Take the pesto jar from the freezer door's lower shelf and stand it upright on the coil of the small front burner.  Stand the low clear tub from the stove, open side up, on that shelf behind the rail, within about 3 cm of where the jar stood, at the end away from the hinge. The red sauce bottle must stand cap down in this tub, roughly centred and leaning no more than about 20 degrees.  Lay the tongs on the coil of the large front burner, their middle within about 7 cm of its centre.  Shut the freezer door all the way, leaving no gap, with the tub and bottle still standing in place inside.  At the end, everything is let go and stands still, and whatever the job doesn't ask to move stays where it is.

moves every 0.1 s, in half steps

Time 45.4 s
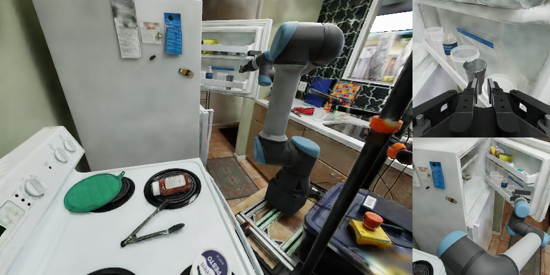C527 R566523570465538586592499538015

R515470452500508500500
R508488480
R506502502
R504502501
R504502501
R504504501
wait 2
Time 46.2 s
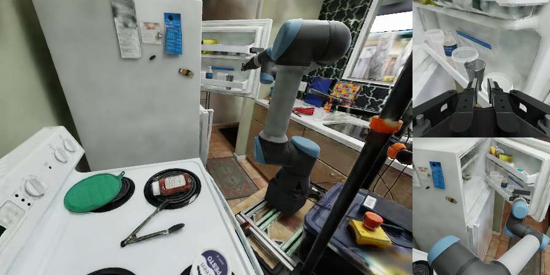C527 R567521566467538587593499536015

hold
hold
R489478467491508510540
R478456435480514519540
R468438408473520527540
R468436408473518525540
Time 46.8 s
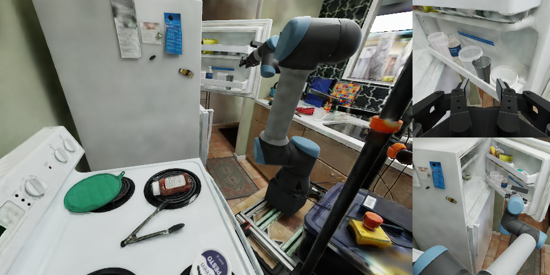C527 R564514555470545584595514527045

R466434408475518526540
R466432406475518526534
R466432406475518528522
R466432406473518525510
R466430408473518525500
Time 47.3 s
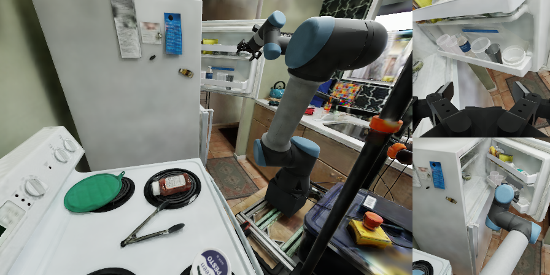C527 R557500534471556578592537507085

R464430405473518525500
R466432406475520528500
R466432406475518526500
R466432406475518526500
R466432406473518525500
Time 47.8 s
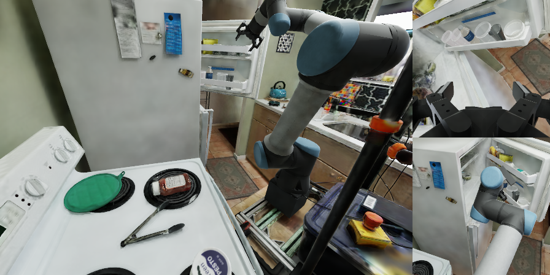C527 R550486514470565569582555484085

R466432406473520525500
R466432406473518525500
R467432404475518526500
R467434404475518528500
R467434404475518528500
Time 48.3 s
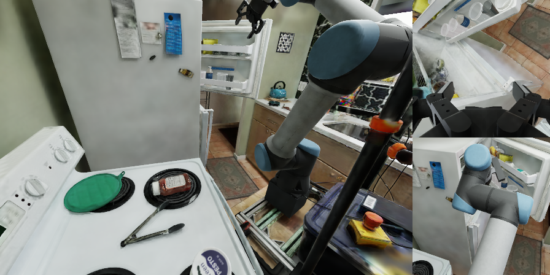C527 R543472493465573559566564460085

R467432404473518527500
R477456439483512516500
R488478471494506506500
hold
R499498498
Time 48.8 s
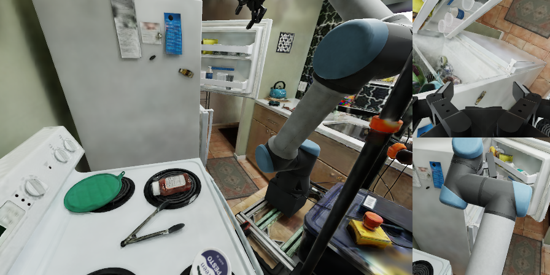C527 R539465484463575555556566450085

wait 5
R496504501498498501500
R482518505495500503500
R459540512490500505500
R434564517485502508500
R411588519478502510500
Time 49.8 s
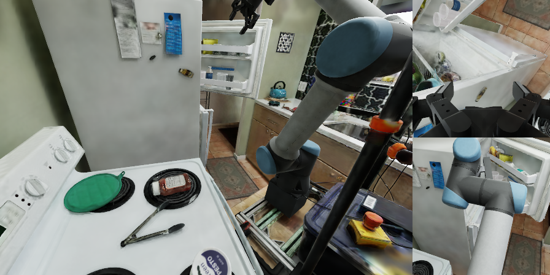C527 R531473485459576550554564445085

R390612510473504513500
R369636497469504511500
R354658478465506510500
R341678453462506507500
R339694425461508505500
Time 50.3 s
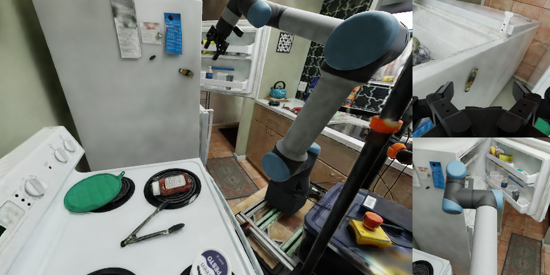C527 R500506481454583532546552429085

R342708395460510502500
R353716365461512498500
R370722339462512495500
R393722316466512489500
R419722299468512488500
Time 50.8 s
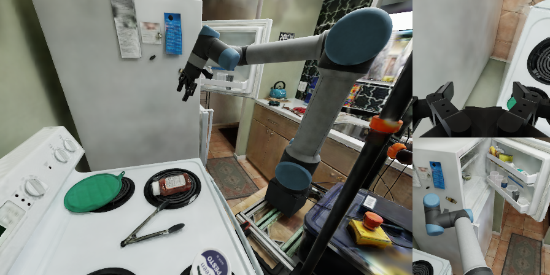C527 R470554447459591510540528413085

R449714292471512485500
R478700292474512484500
R505684301478512483500
R525666315482512484500
R540646336486510485500
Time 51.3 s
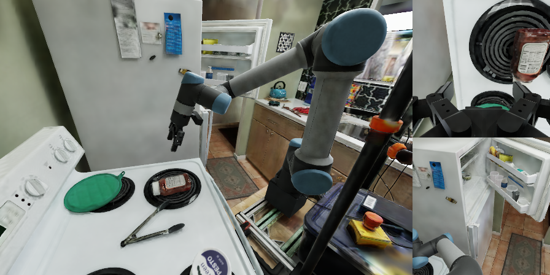C527 R468595402470595496534507406085

R545622361488510486500
R546596391491508487500
R539570420495506490500
R527544454498504493500
R513522479
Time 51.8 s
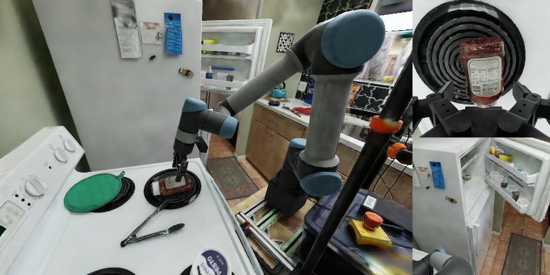C527 R476612382477597493530500405085

R504508495
R502504501
R502504501
R502504501
R502504501
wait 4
R515530507500496500500
R545580518500488500500
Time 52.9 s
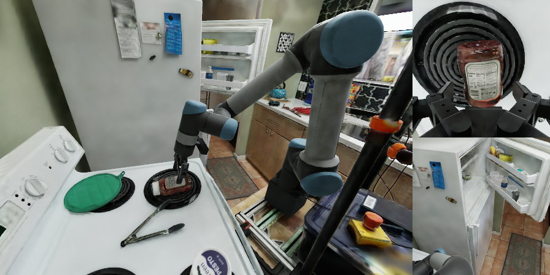C527 R478616382477597493531500405085

R561598521500484500500
R541564515500488500500
R513518504
hold
hold
